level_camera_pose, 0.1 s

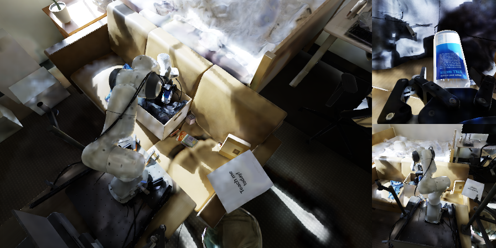R -137 1152 872, 0 100 -2, -88 1 48, 88. Camera 1056, 0 89 45, 100 0 0
R466788468500600498412501548088

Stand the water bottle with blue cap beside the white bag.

R467791471500600500413500549047
